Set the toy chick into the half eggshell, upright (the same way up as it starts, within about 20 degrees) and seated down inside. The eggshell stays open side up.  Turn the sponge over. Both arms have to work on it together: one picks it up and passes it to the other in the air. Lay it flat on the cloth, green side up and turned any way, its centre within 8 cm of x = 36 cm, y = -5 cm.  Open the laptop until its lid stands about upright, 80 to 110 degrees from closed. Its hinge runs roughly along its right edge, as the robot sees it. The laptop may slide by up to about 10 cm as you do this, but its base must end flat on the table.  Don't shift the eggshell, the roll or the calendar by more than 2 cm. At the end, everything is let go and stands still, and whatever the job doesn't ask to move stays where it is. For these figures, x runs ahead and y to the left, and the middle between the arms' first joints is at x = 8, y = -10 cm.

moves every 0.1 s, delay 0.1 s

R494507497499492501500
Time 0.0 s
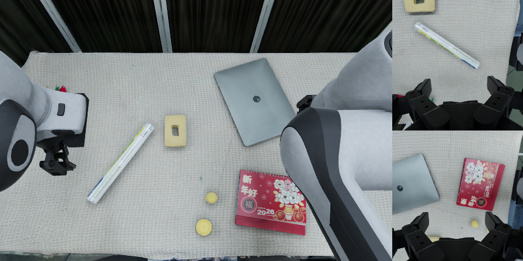C570 R555646298498600501504501400085e558563178 L430647296499600501504501400085e433563177

R487515494498485501500
R479524490497479502495
R477527491497474502495
R476528490496473503493
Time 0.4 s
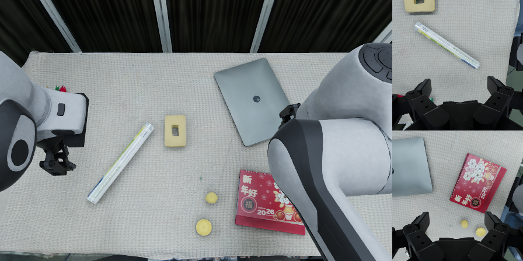C570 R549653295497600497529498404082e561562180 L430647296499600501504501400085e433563177

R477527491496474503500
R476527490496474503493
R476527490497473503500
R476527490497473503494
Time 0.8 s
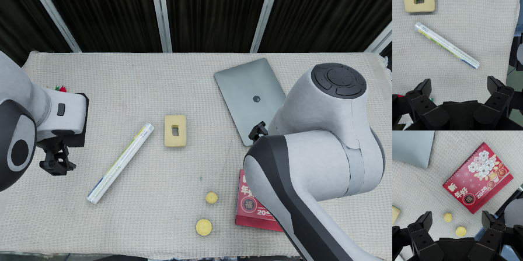C570 R539664290496599490564495424074e565560186 L430647296499600501504501400085e433563177

R477527490496473503500
R476527490496473503494
R476527491496474503500
R476528490497474502495
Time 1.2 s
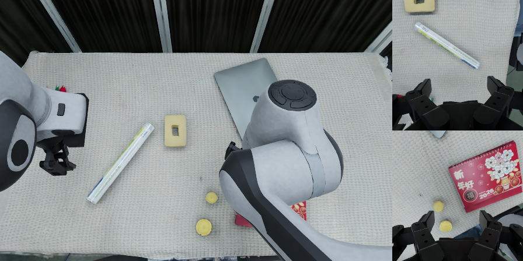C570 R529675285498599483590494456068e567557196 L430647296499600501504501400085e433563177

R477528490496473502500
R476528490496473503494
R476527490496474503500
R476527491497474503495
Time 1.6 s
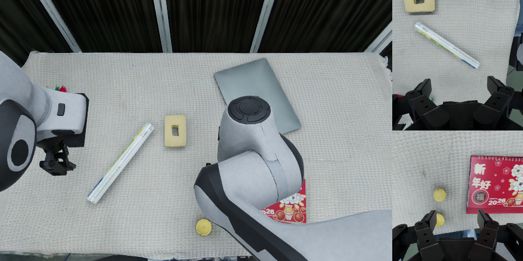C570 R520686280503597478600496495061e563555208 L430647296499600501504501400085e433563177

R475527490497473502500
R480522493497479502500
R485516495497485501500
R494506500499493501500
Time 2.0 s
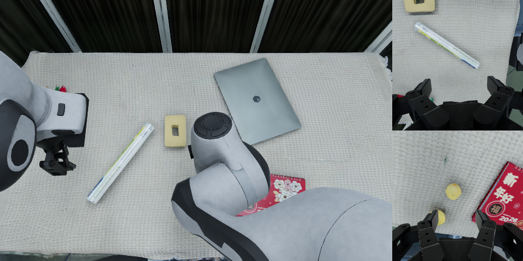C570 R511696276509597475596499529057e555555219 L430647296499600501504501400085e433563177

R497501500
hold
hold
hold
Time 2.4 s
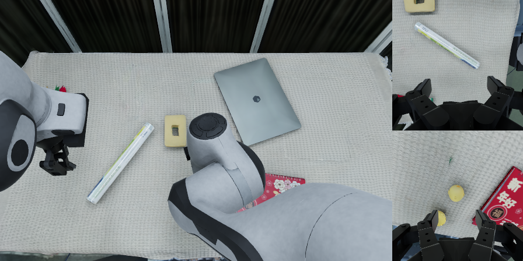C570 R510697276509597475595499533057e553555221 L430647296499600501504501400085e433563177

R499512499
R499524499
R499534500
R499533502
R498522502
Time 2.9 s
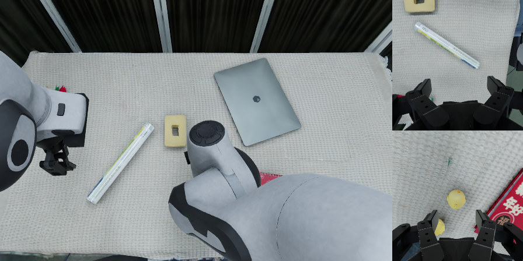C570 R510707276509596475595499532057e548556227 L430647296499600501504501400085e433563177

R498515501
R498508501
R499506501
R500503501500500500460
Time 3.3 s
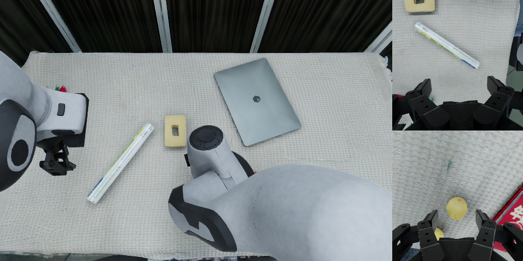C570 R510712276509597475595499532057e543558233 L430647296499600501504501400085e433563177

R500502501500500500460
R499501501500499500460
R499501501500499500460
R500501501500500500465
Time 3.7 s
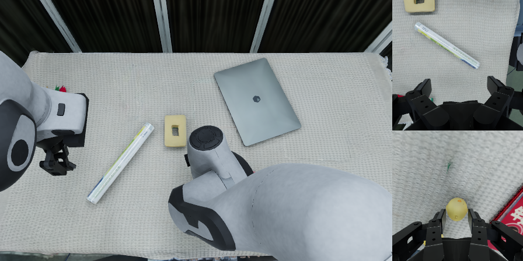C570 R510712276509597476595499533030e543558233 L430647296499600501504501400085e433563177

R500501501500500500475
R500501501500500500477
R500501501500500500477
R500486501500500500477
R500471501
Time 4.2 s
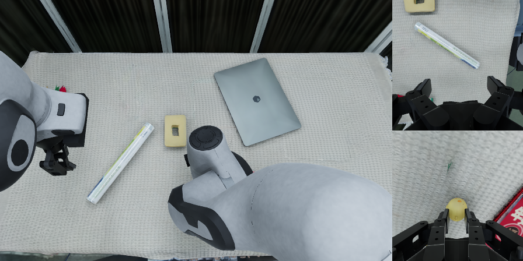C570 R509712276509597475595499533023e544557232 L430647296499600501504501400085e433563177

R498458489
R496458477
R491483458
R487504449
